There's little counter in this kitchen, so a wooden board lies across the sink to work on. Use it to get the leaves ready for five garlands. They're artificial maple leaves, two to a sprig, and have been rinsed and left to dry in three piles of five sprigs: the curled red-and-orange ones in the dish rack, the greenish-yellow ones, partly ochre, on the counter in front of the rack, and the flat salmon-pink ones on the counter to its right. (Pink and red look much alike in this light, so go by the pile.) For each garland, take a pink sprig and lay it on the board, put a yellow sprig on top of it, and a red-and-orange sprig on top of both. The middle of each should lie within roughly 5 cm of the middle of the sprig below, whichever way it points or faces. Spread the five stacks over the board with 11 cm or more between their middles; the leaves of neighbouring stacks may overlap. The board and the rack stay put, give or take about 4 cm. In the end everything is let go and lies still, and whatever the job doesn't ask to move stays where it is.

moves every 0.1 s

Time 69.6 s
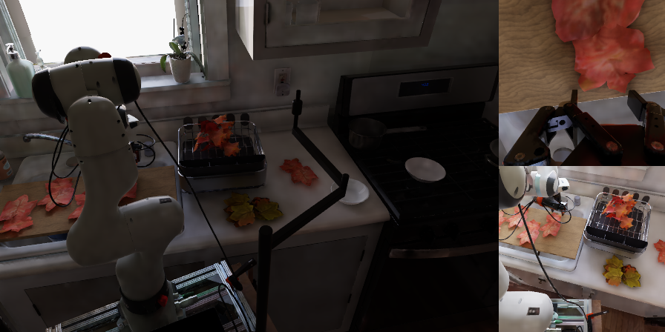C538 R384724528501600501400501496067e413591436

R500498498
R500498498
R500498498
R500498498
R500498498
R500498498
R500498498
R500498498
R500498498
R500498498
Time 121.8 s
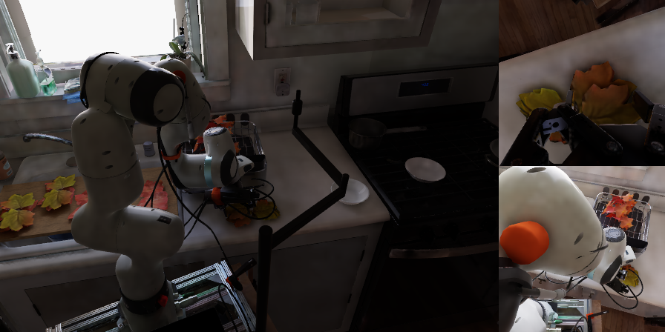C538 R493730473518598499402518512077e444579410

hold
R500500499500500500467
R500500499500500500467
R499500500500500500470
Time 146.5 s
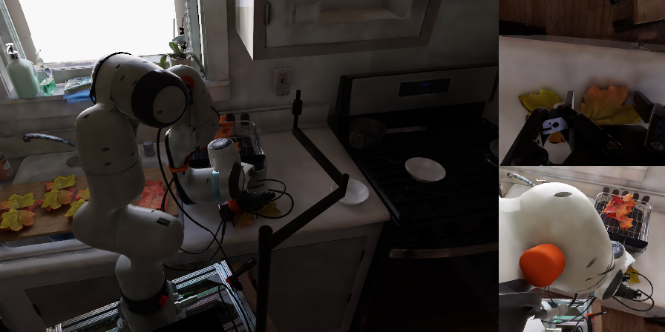C538 R499733469521598506406522475077e447579412

hold
hold
hold
hold
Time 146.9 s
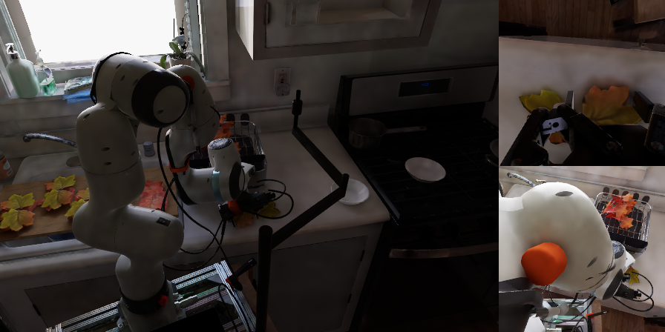C538 R499733469521598506405522476077e447580412

hold
hold
R500500500500499500467
R500500500500499500467
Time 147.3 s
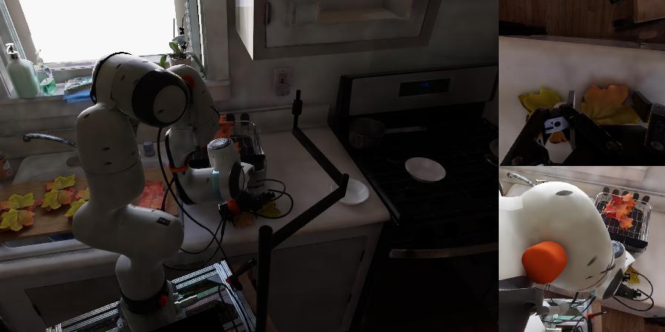C538 R498733469521598506405522476070e447580412

R500500500500499500470
R500500500500499500479
R500500500500499500488
R500500500500499500489
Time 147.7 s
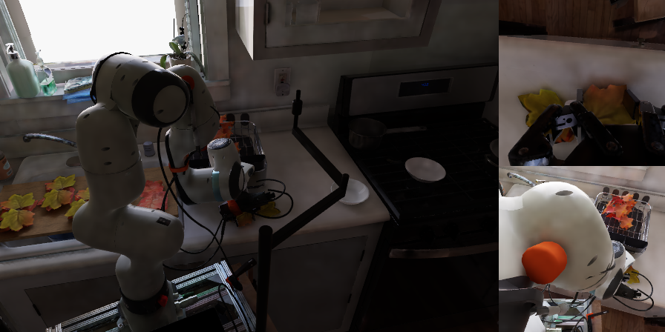C538 R498733469521598506406522476055e447580412

R500500499500499500489
R500494499
R500488499
R501476499500500500490
R500464498499501500490
R497448496498505502490
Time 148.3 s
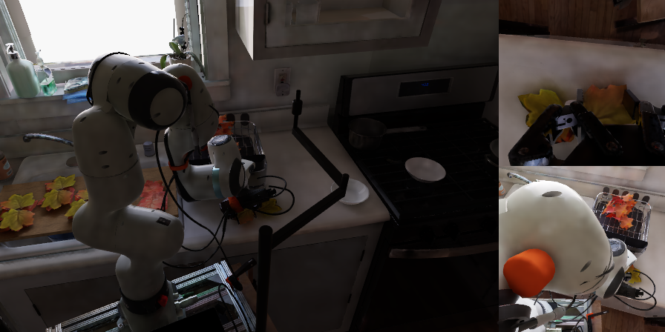C538 R500729469522597505406523475055e446579407

R491436495497509504490
R480431496496514506490
R469432497496517508490
R456438499496522508490
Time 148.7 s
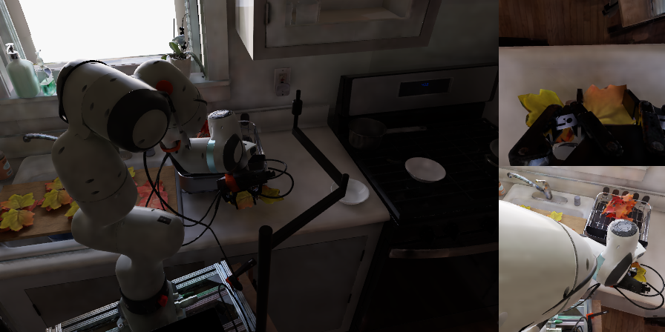C538 R499714469520598499403520485055e441576391

R447445500496527508490
R437452502497531506490
R431457503498534504490
R426462505500536503490
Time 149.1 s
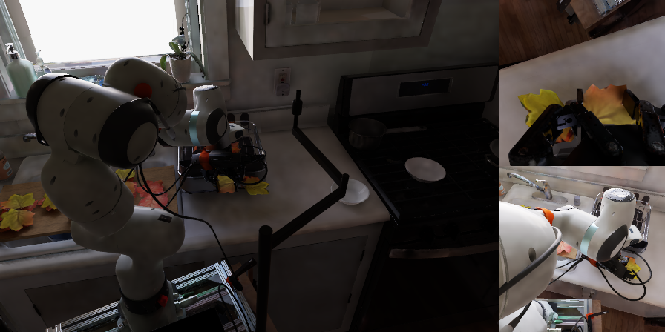C538 R482698472513599491402515516055e436577378

R423465506501537502490
R422470507502537501490
R421474508502537500490
R422480511502537499490
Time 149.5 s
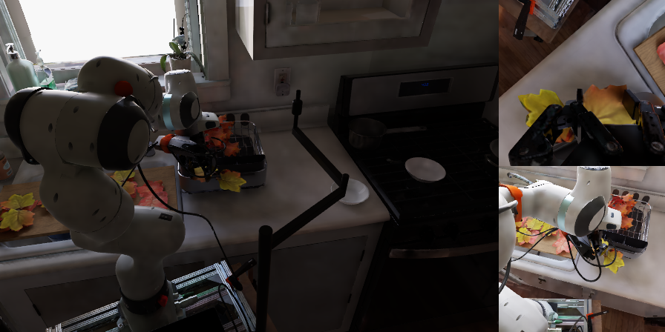C538 R460690476511599490414514550055e433578374

R422485513502537499490
R425492516501537500490
R427498518500537500490
R431508522499536501490
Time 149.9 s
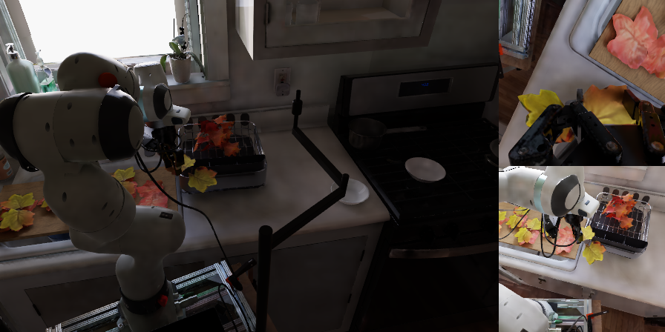C538 R438688482510599492437512577055e430578376

R432515525497536501490
R436524529495536502490
R438531533494536502490
R442539535493533503490
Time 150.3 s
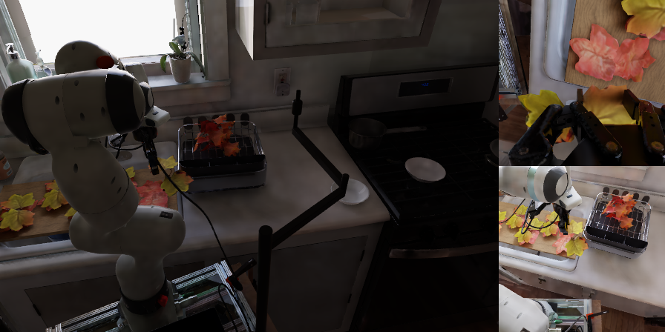C538 R421693490507599489467513593055e428576390

R446545535493530503490
R453550531493524503490
R459552526493519504490
R469547518494513504490
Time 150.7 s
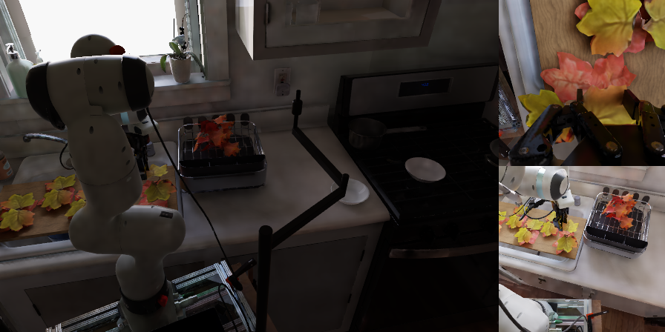C538 R410707499503599483487517598055e428578410

R476542512495509503490
R483532506497506503490
R487524502498504502490
R490516499498503501490
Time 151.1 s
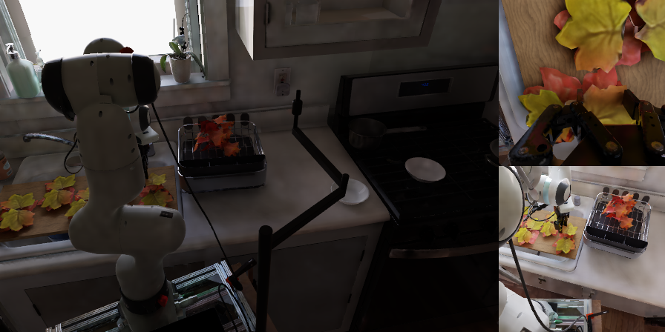C538 R407718501501598481491519598055e428581421

R491511498499503501490
R492506498
R493503498
R493501497
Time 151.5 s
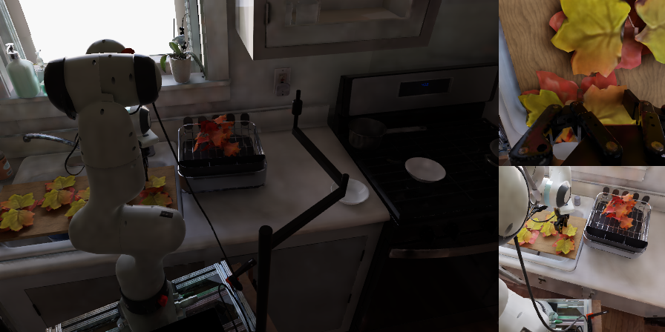C538 R407720501500598481492519598055e428582423

R494500497
R494500497499501501514
R494500497499501501514
R495500497499501501514
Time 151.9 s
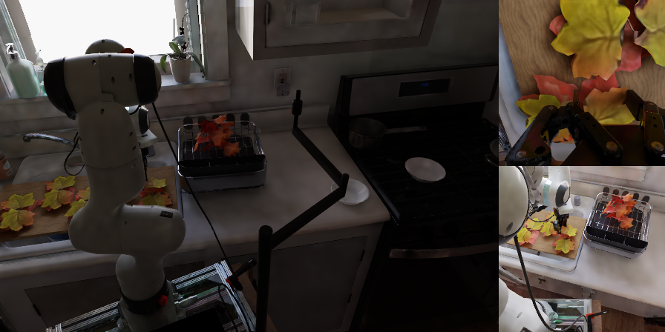C538 R406720501500598481493519598066e428582423

R497500498499501501506
hold
hold
hold
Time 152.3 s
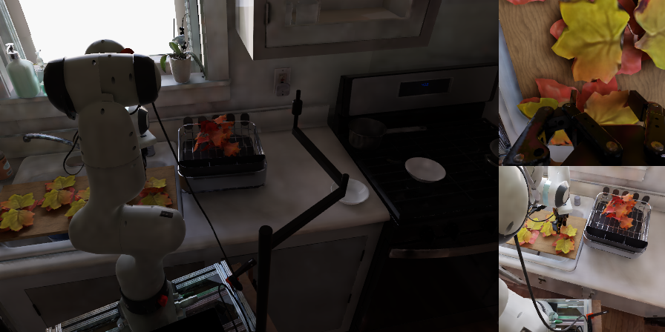C538 R405720501500598480494520598069e427582423

R501499499
R502499499
R502499499
R502499499
R502499499
R502499499
R502499500
R502499500
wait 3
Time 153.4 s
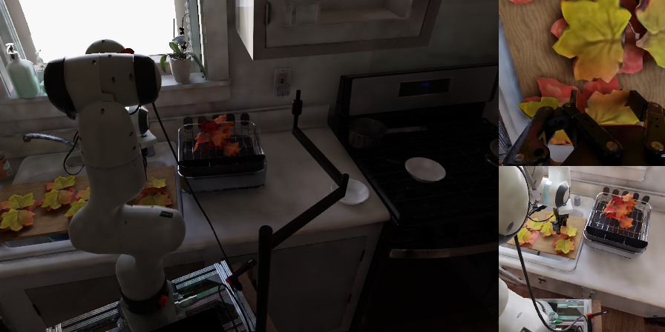C538 R405720501499598480494520598069e428582423

hold
hold
hold
R500493501
R500487503
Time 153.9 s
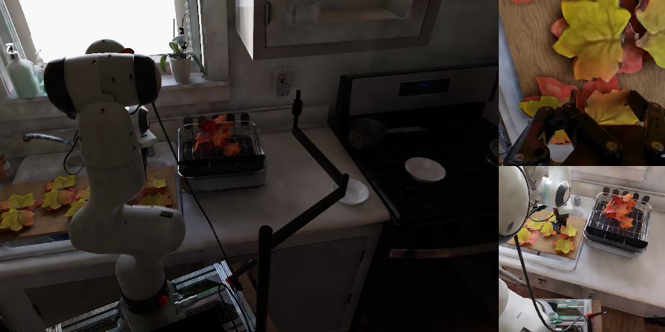C538 R405720501499598480493520598069e428582423

R502474507500499500500
R504463510501498500500
R511454517503491499507
R518449522504486499507
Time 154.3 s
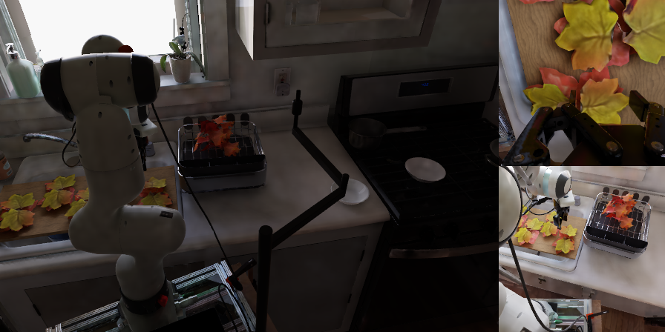C538 R406710505500598480489519597073e428580419

R528450528505477498505
R536453532506470497500
R544457536506463495500
R548460539505460493500
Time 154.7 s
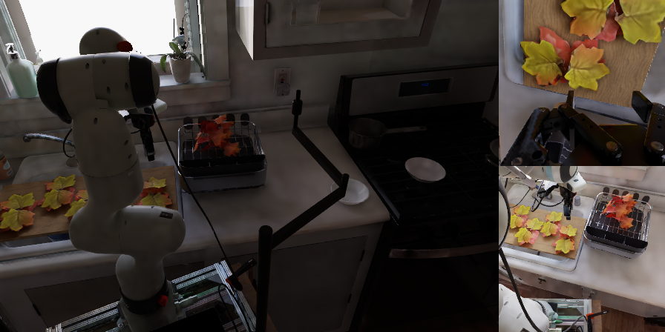C538 R416695514505599487460514591076e429579415

R551463542504458492500
R552464545504457491500
R553466547503456490500
R554468548501455489500
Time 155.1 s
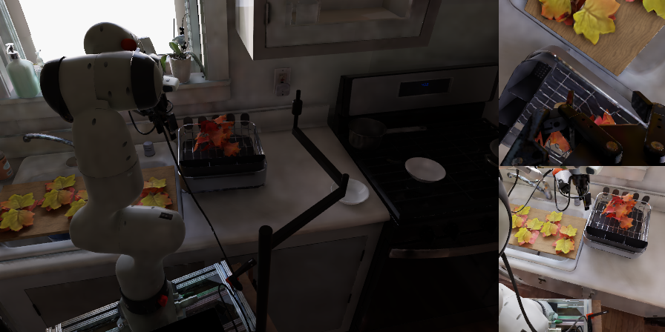C538 R431682526515599497426513566076e430579415

R555470550499455488500
R555472553498455487500
R554473554497458487500
R552475554497462487500
